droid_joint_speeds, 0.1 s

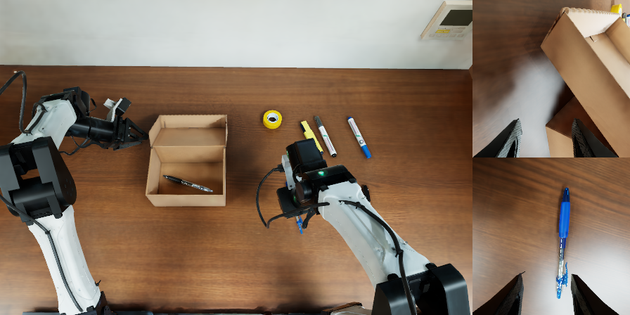R joints 15 87 54 -47 0 -1, 280 -174 77, 18 6 -98, 26 -97 -1, 38. L joints 14 142 112 -67 51 21, 468 231 48, 11 -78 -61, -8 -62 78, 40. Camera 44 -31 835, 43 0 -90, 1 -100 1

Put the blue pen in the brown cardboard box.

[-0.04, -0.04, -0.08, 0.04, 0.02, 0.04, 0.58, 0.00, 0.00, 0.00, 0.00, 0.00, 0.00, 0.57]
